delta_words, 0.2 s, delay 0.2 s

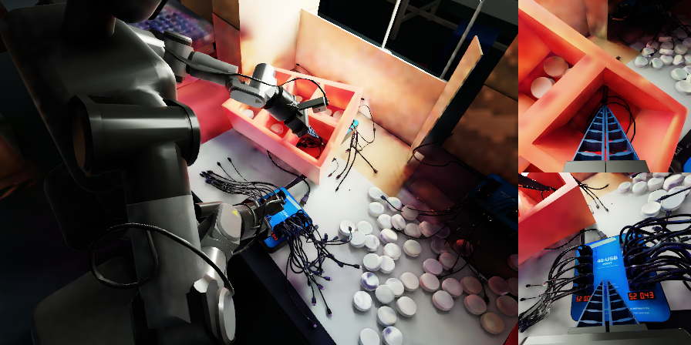R 29 830 472, 47 71 53, 49 29 -82, 4. L 194 760 753, 71 70 -1, -1 0 -100, 1. Camera 890, 0 79 61, 100 0 0

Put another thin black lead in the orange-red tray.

R left 2 down 6 near 5 tipnear 1 open 1 L left 1 down 2 tipaway 0 close 1
